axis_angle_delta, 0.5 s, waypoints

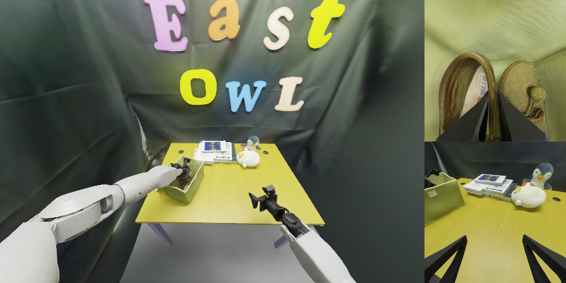R 514 -194 205, 88 33 -34, 35 -94 -1, 89. L 733 260 78, 51 -17 -84, -32 -95 -1, 14. Base. Camera 154 59 847, 79 1 -61, 1 -100 0

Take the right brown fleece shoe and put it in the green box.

right position: 0.0 0.0 0.0; rotation: 0.88 -0.43 0.22 0.1; gripper: 9.0
left position: -0.2 0.0 -1.3; rotation: 0.22 0.97 0.14 0.2; gripper: 2.5
base: 0.0 0.0 0.0
